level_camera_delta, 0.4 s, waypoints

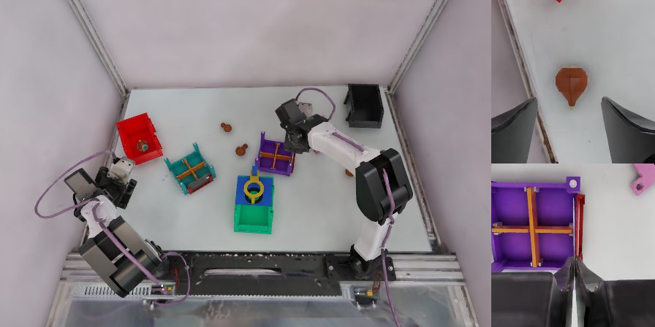R 142 857 549, 8 85 52, 98 1 -18, 1. L -447 886 414, -3 69 72, 88 36 -30, 63. Camera 968, -2 87 50, 100 3 0

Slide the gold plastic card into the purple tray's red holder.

R505499499499502499499 L502504498499500499499
